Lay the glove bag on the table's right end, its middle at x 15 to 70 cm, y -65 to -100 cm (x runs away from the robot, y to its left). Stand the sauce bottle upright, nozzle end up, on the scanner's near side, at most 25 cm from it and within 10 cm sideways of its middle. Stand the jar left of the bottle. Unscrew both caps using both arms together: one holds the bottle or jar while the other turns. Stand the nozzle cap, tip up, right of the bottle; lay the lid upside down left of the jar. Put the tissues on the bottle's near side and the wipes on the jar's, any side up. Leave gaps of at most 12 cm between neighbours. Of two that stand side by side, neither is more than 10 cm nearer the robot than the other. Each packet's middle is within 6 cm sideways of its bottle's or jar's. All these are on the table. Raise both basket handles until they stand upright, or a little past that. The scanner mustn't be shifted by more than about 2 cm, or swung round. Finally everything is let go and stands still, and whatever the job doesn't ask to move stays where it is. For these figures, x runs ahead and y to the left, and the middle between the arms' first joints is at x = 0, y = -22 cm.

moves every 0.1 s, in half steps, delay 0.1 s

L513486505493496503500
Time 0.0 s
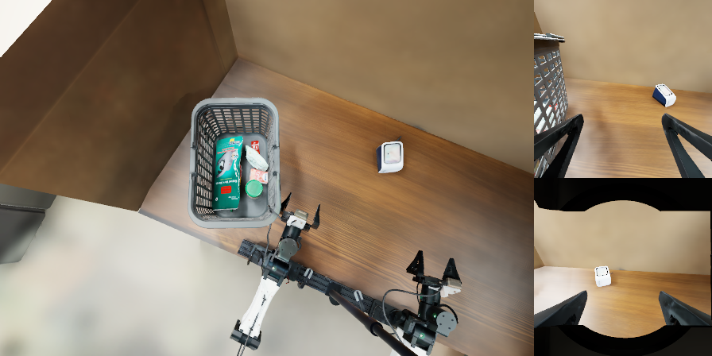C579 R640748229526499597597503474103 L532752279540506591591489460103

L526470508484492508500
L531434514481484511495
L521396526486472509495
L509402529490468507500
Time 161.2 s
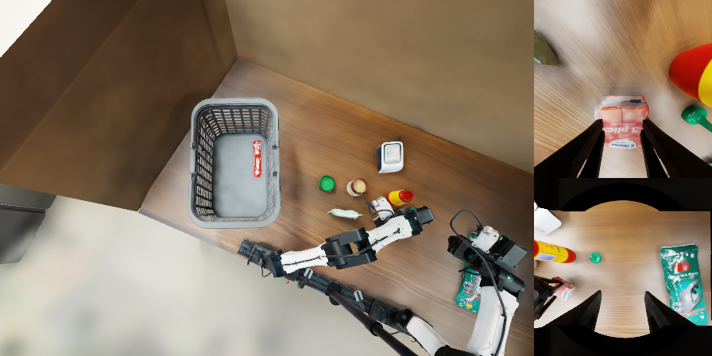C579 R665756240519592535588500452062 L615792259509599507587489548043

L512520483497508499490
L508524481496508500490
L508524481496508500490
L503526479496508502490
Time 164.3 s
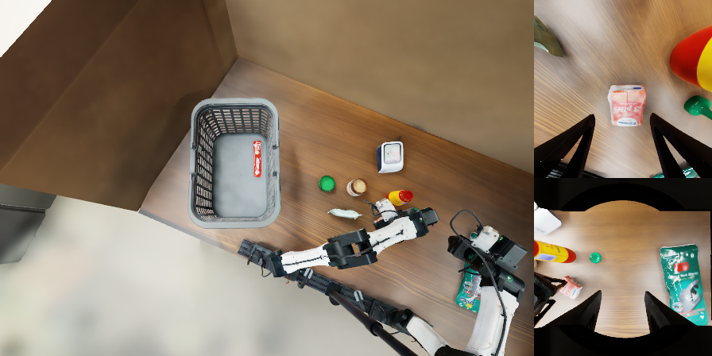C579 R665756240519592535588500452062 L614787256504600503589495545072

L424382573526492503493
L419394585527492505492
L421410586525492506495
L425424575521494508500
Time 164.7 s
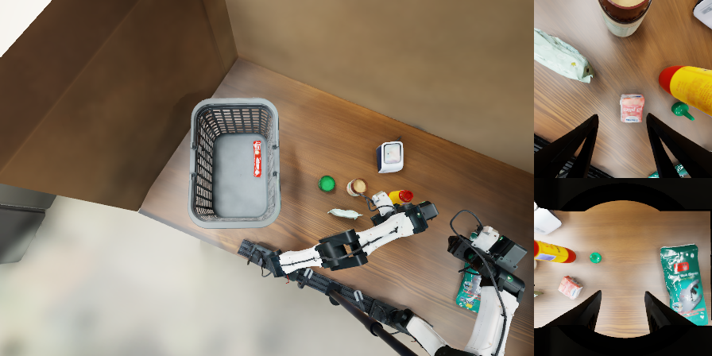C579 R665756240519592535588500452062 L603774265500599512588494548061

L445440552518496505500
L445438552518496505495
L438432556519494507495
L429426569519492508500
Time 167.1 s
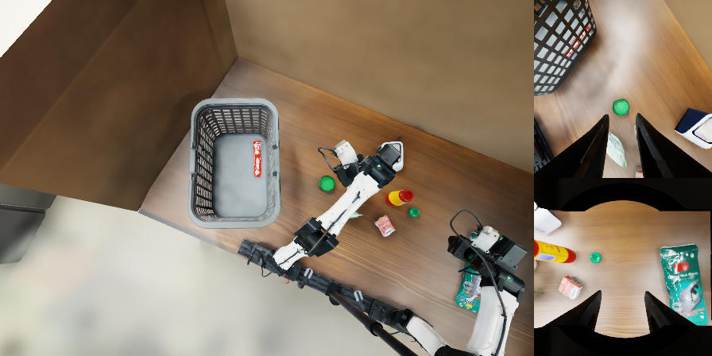C579 R665756240519592535588500452062 L558745308470588538581503558033

L435420544523494507500
L434424542522496509495
L430422544520496510495
L417416555523492511500
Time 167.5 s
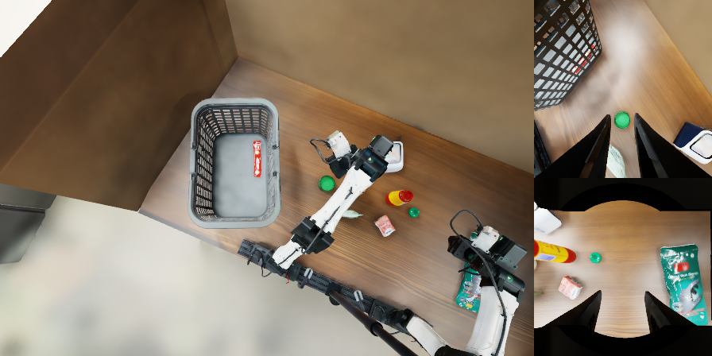C579 R665756240519592535588500452062 L551739315467584543580501559029

L432428543520494510500
L434440542518494514495
L431442546516494515495
L419438554518492516500
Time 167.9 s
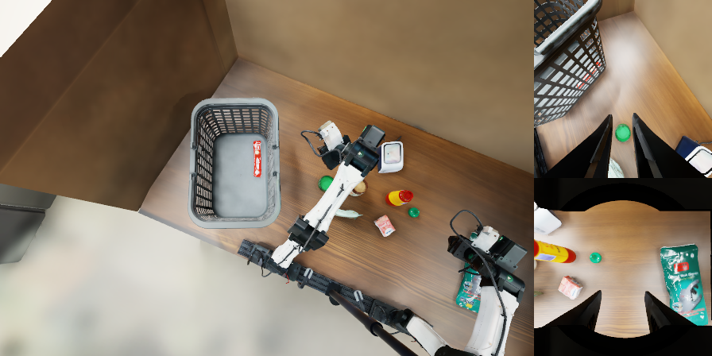C579 R665756240519592535588500452062 L543731322463579548579499561024

L432450539514492516500
L433452541514494516495
L432452548516494515495
L417448559517492516500
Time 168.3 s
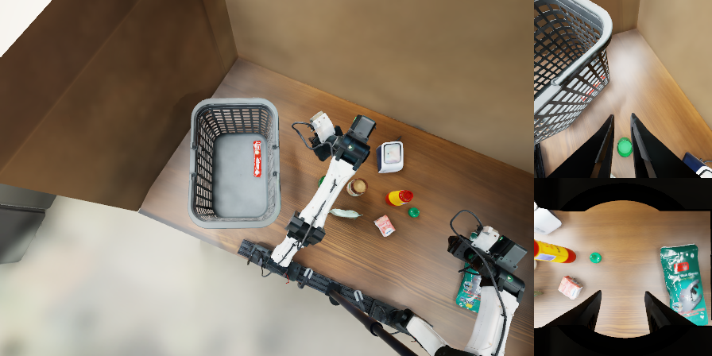C579 R665756240519592535588500452062 L534727329458575551577501563020

L432454543516492515500
L434458542516492515495
L432458548516492515495
L416458557517490516500
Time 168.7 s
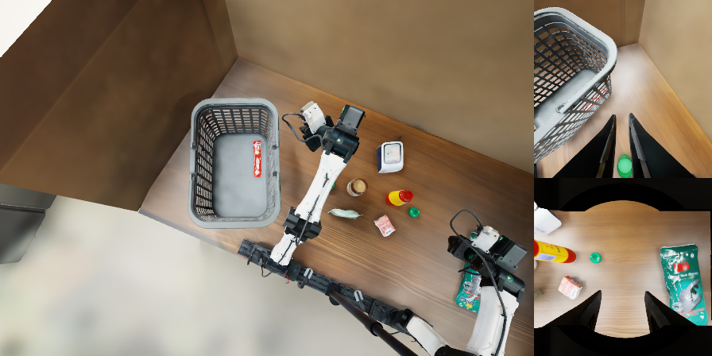C579 R665756240519592535588500452062 L526724337453570554576500565015

L428462540514490516500
L431468537511490515495
L437468539513492514495
L431472541513490514500
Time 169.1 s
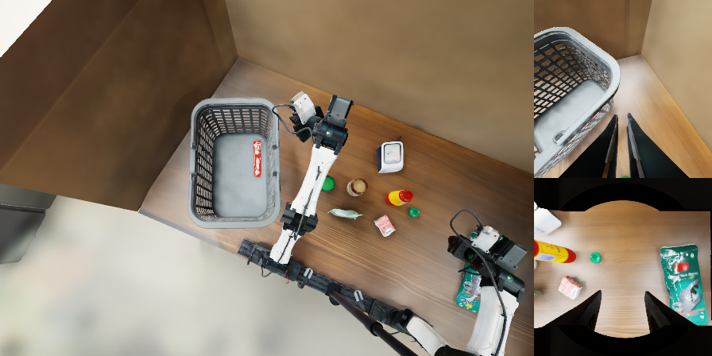C579 R665756240519592535588500452062 L518723345448565556574500568010

L433476532510490513500
L447476523508492512500
L455476517509492509500
L459478515508492507500
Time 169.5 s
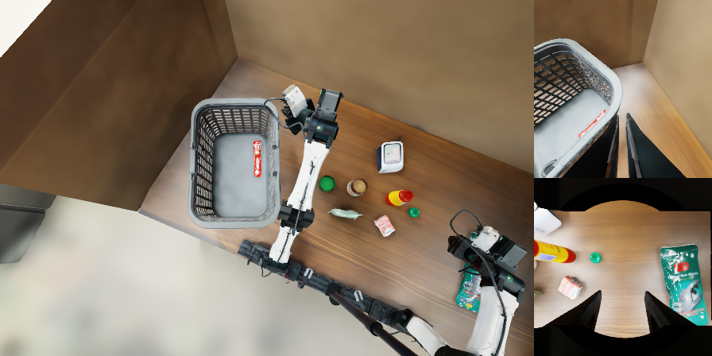C579 R665756240519592535588500452062 L512723350445562556572501569010

L458478513508492507500
L459478513508492507500
L461478512510492506500
L463480511509492505500
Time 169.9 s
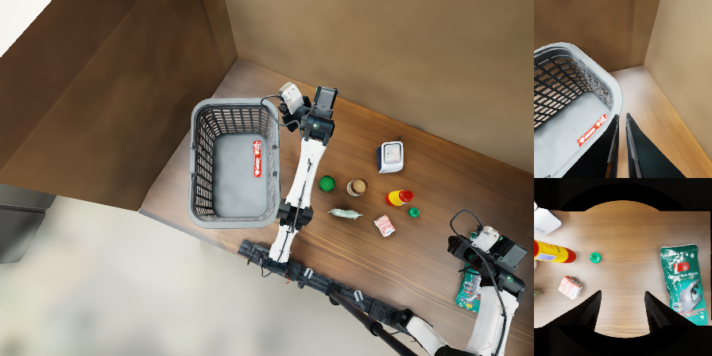C579 R665756240519592535588500452062 L509723353444560557572500570010

L461486507505492506500
L464490504503492507500
L470490501503492505500
L475492499501492506500
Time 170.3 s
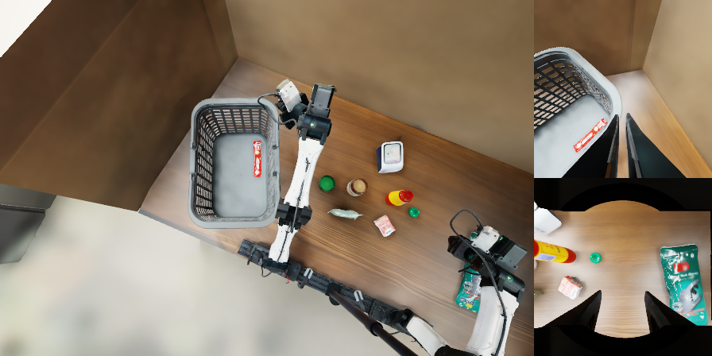C579 R665756240519592535588500452062 L508722354443558558571499570010

L475492499501492506500
L474486497503492505500
L475476494504492505500
L477474493506494504500
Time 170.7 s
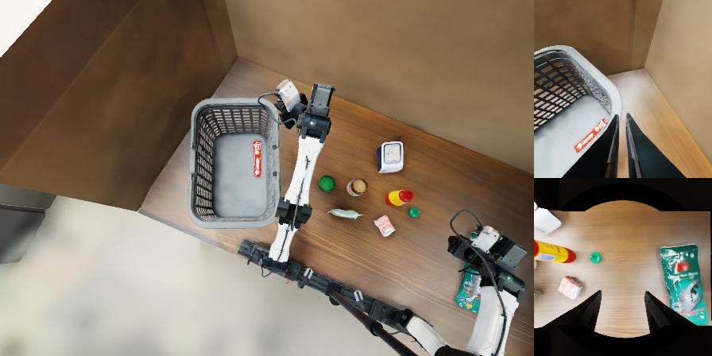C579 R665756240519592535588500452062 L506724354442558556570501571010

L485482496505496502500
L494490496
L498494496
L501494497
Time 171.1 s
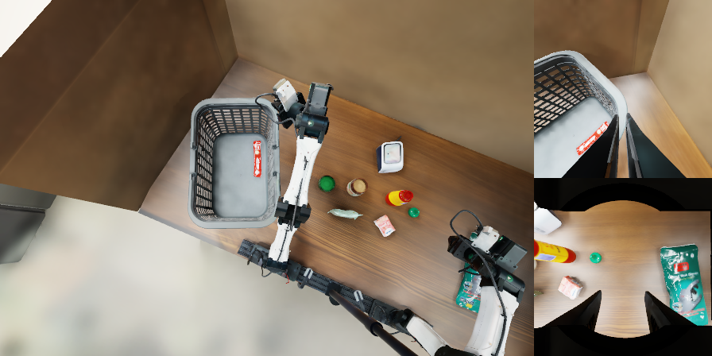C579 R665756240519592535588500452062 L504722354440557556569501573010

L501494497
L501494497
L501494497
L501494497
L501496497
L501494497
L501494497
L501494497
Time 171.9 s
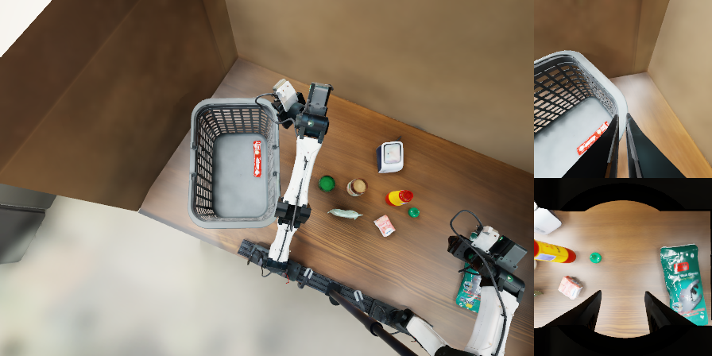C579 R665756240519592535588500452062 L504722354440557556569501573010

L501494497
hold
hold
L501504502
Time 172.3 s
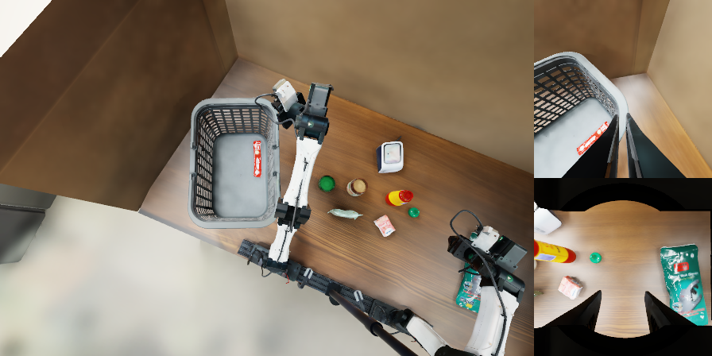C579 R665756240519592535588500452062 L504721354440556557569500573010

L501504502
L501504502
L501504502
L499510498
L496514497
L495512494
L491506491
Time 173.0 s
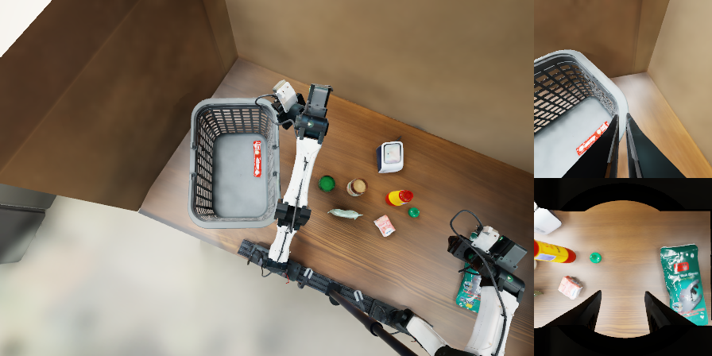C579 R665756240519592535588500452062 L504724354440557556569501572010

L491504491
L489504492
L490506494
L491510495
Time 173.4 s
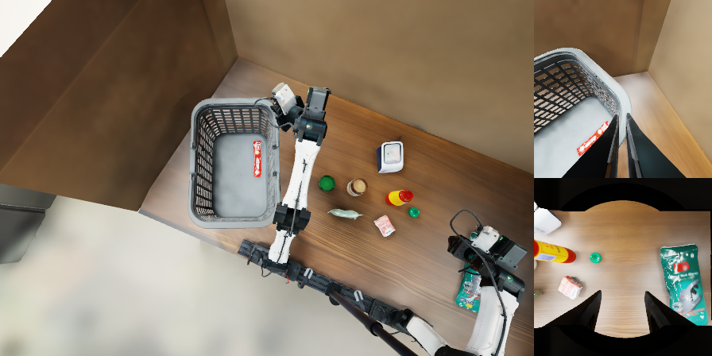C579 R665756240519592535588500452062 L503725352440556557569501573010

L493512494
L494512496
L496510495
L496510497
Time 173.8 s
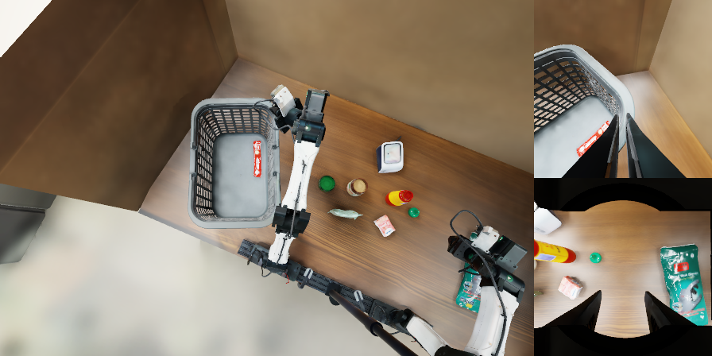C579 R665756240519592535588500452062 L503727352440556556569501572010

L497510499
L496508500
L496510500
L495510498
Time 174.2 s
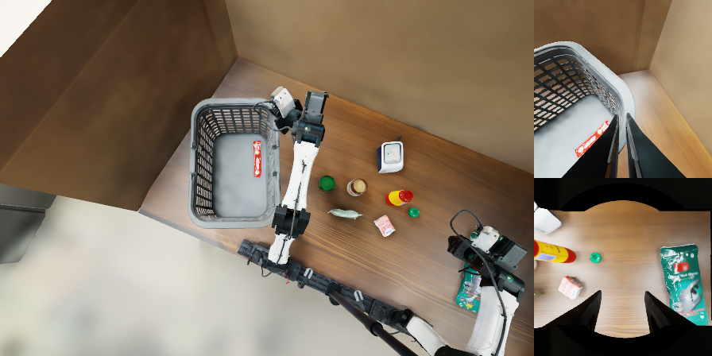C579 R665756240519592535588500452062 L503729352440556557569501572010

L496514497
L496518497
L495522498
L495526498
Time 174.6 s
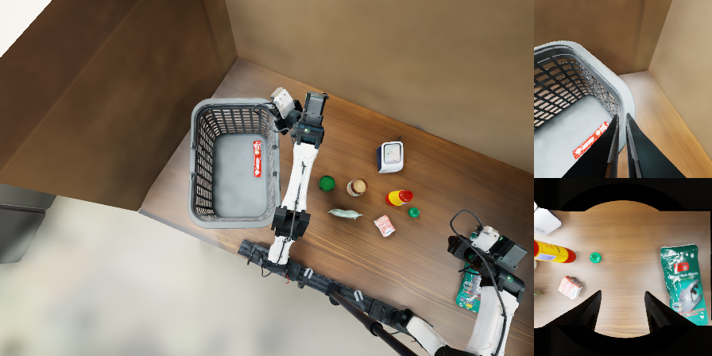C579 R665756240519592535588500452062 L503729352440555558569499572010

L495530498494498501500
L500500500500500500500
hold
hold
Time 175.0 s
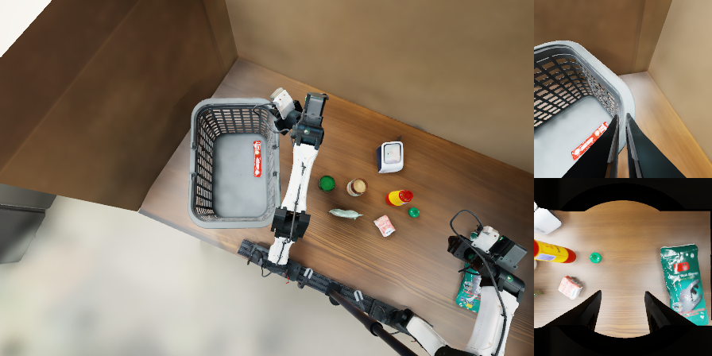C579 R665756240519592535588500452062 L503729352440555559569498572010

hold
L500500500500500500525
L500502500500500500525
L500502500500500500511
hold
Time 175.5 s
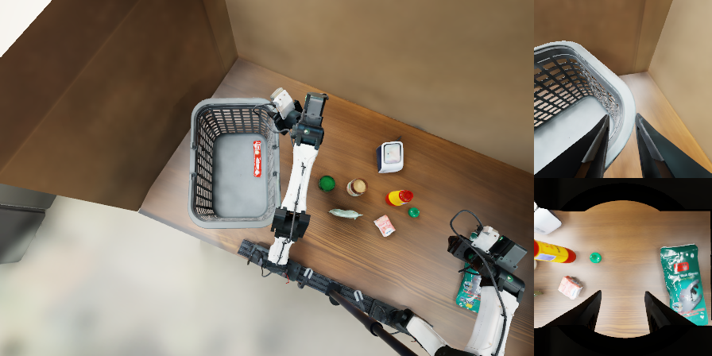C579 R665756240519592535588500452062 L503729352440555558569498573034

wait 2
L498504505497500499500
L494504510
L493504512
L490504520496500500500
L491506522
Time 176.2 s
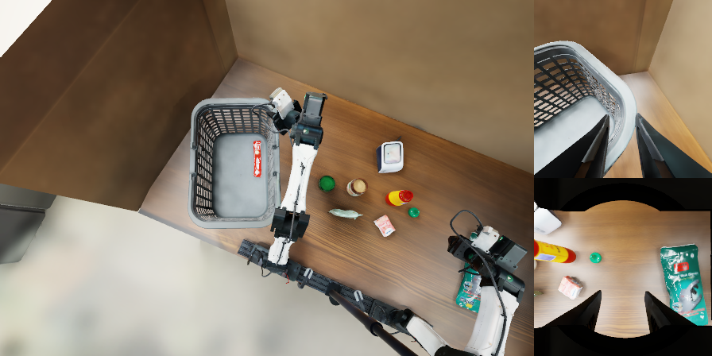C579 R665756240519592535588500452062 L502728352440555558569498572034

L492512526494498501500
L494520520493498499500
L498520519
L500518513
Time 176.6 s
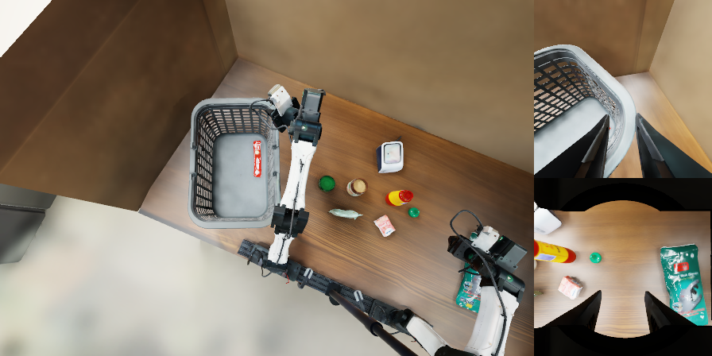C579 R665756240519592535588500452062 L501728353440556557569500573034

L500514513
L499514512
L499514512
L498516510
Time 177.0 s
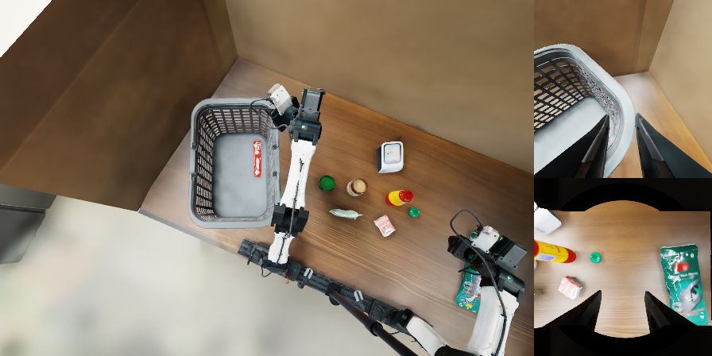C579 R665756240519592535588500452062 L501729354440557557569500573034

L499510507
L499502503
hold
hold
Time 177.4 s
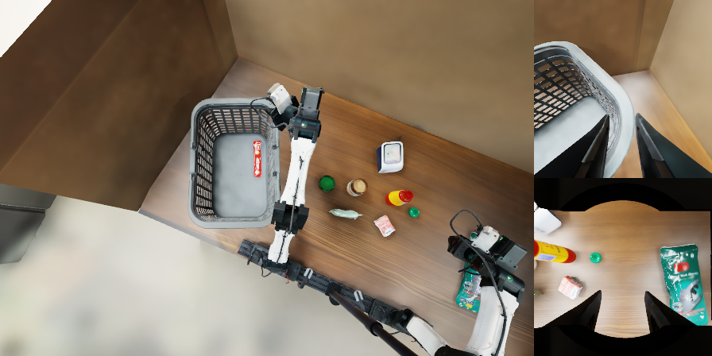C579 R665756240519592535588500452062 L501730355440557556569501573034

hold
L500498500503500501495
L500498500501500502495
L500500500500500500494
L499500498500500500494
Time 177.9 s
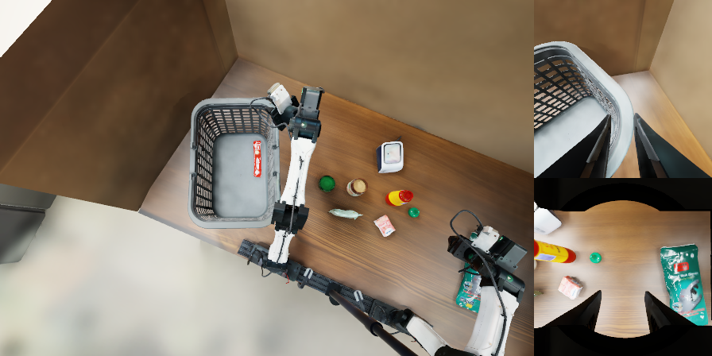C579 R665756240519592535588500452062 L501730355440557556568500573028

L499498498500500500494
L499500498500500500494
L499500498500500500494
hold
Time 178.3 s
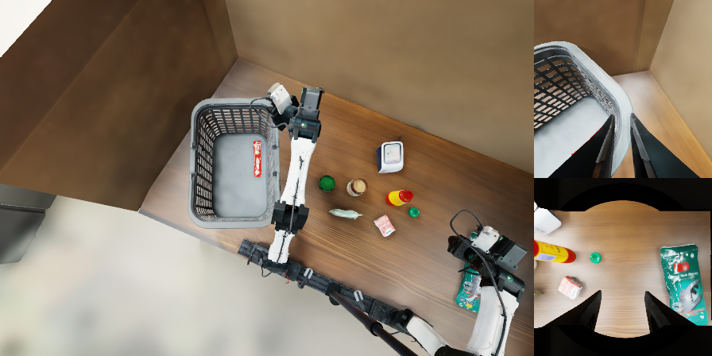C579 R665756240519592535588500452062 L501730355440557556568500573018

hold
hold
hold
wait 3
L502502499
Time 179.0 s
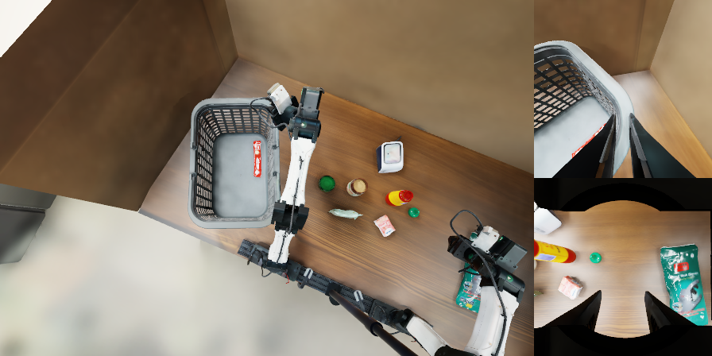C579 R665756240519592535588500452062 L501731355440557556568501573017

L502506499
L501506497
L501506497
L501506497
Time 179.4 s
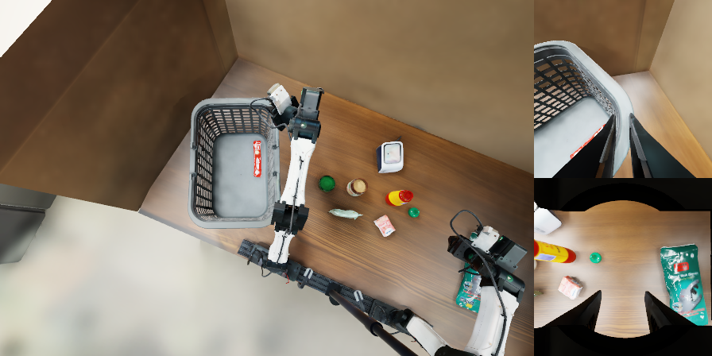C579 R665756240519592535588500452062 L501731355440557556568500573017

L501506497
L501506497
L501506497
L501506497
L501506497
L501506497
L502506499
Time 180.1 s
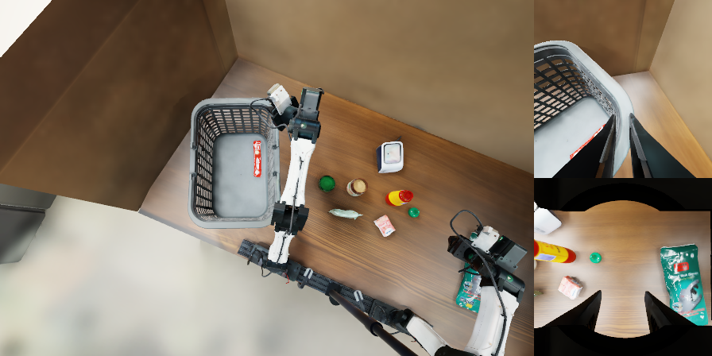C579 R665756240519592535588500452062 L501731355440557556568500573017

L502506499
L502504499
L502506499
L502504499
L502504499
L502504499
L502504499
L503504501
L503504501
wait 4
L501502502500502500495
L501502502500502500495
L502504499498500501494
L502504499498500501495
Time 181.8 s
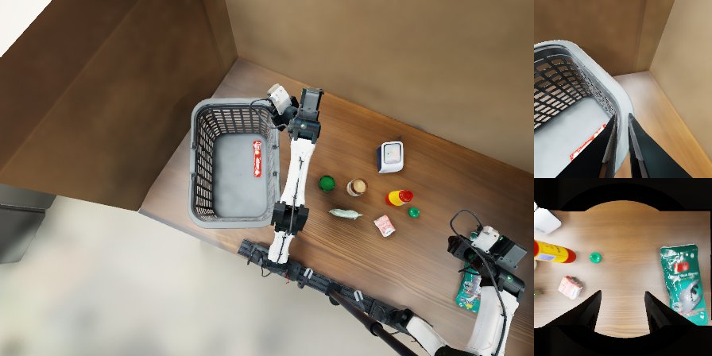C579 R665756240519592535588500452062 L501731355440557557568499573014

L500504500498500501495
L501502502500502500507
L500496500507500501500
L499488498513500500500
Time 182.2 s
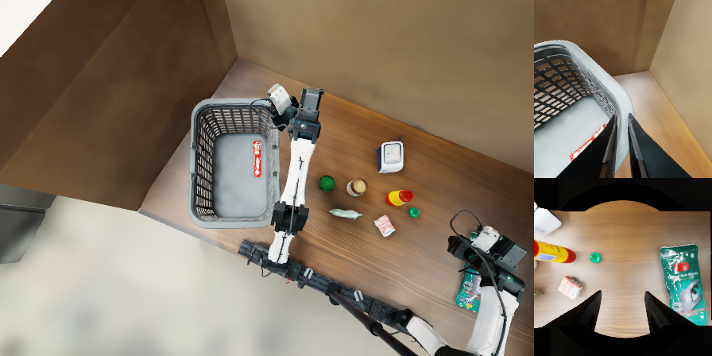C579 R665756240519592535588500452062 L501731355440556557569499573014

L496474495527500501500
L493458494538500502500
L490444489547498502500
L489438485548498504500
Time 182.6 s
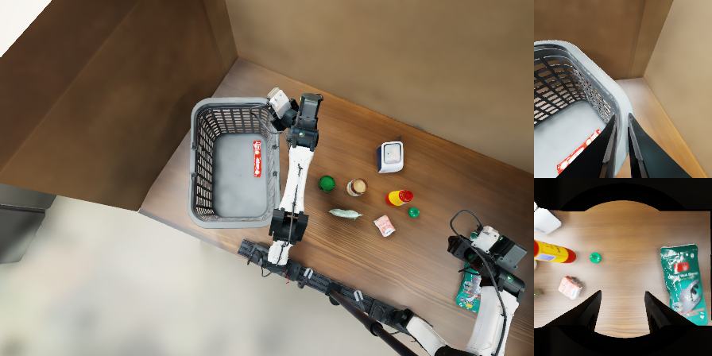C579 R665756240519592535588500452062 L500728355442545568569484570014

L489442481546496505500
L489444476545496505500
L490448474545494505500
L491450471543494506500
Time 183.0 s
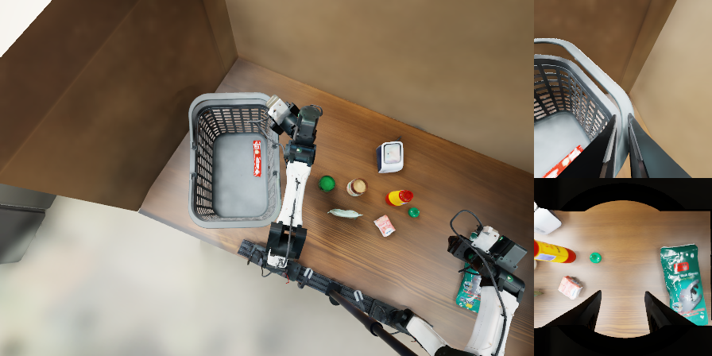C579 R665756240519592535588500452062 L500719353443523578569463562014

L492456469540494505500
L490458465536494505500
L491460462536492505500
L490462460536492505500
